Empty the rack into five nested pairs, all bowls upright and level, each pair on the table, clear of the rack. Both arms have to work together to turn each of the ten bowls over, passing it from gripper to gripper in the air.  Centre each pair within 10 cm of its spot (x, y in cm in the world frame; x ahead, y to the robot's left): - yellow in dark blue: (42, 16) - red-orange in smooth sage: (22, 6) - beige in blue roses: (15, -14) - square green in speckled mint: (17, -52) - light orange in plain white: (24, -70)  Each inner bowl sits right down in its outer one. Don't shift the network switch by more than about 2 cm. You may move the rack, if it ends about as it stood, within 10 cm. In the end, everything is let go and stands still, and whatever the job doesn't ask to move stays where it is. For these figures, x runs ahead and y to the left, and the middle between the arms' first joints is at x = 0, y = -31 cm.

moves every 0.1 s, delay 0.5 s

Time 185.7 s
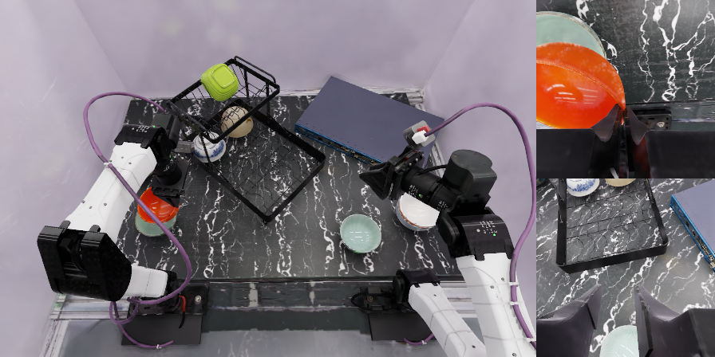C559 R552640339438527574578515560031 L435673334496599512599506488003

R507495497503502496500 L485508487491501507497
R505496498 L487506487492501506497
R501497499 L489504486493501505497
R500496498 L489504486493501505497
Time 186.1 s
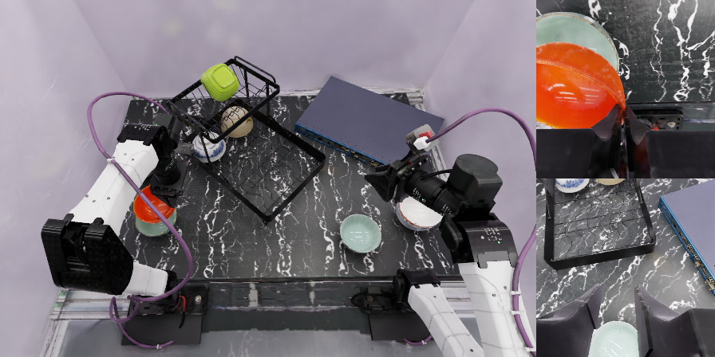C559 R555639338441527576580507559031 L432675334491599509598510486003

R500496498 L489504486493500505497
R500496498 L490504486493500505497
R500496499 L491503487494500504497
R499497499 L494501490495500503497
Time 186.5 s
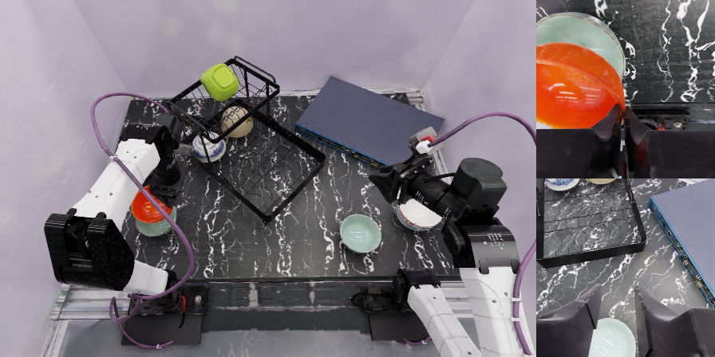C559 R557639337444527578582502558031 L431676335488599507598513484003

L496500492496500502497
L498500495
L500500497
hold
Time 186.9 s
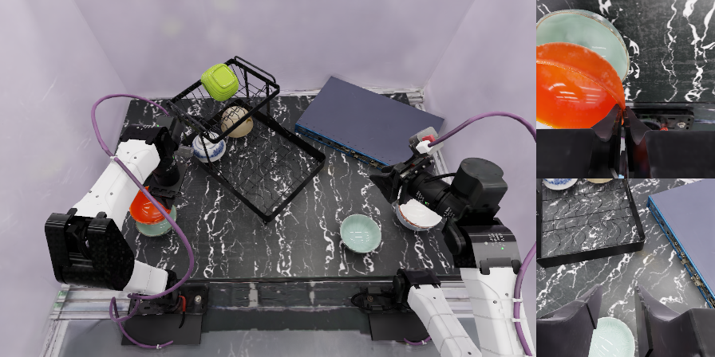C559 R558638337445527579582501557031 L429677334486599506598515484003

hold
hold
hold
L498508505
